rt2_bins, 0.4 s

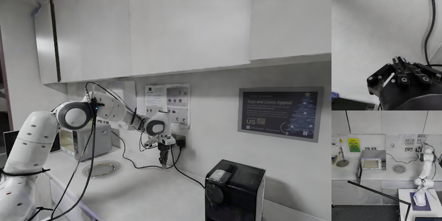R -151 -649 87, 0 -1 -100, 40 -92 1, 10. Camera -760 80 555, 63 -77 -13, -78 -63 -1

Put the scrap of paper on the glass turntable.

0 240 146 125 121 133 226 255
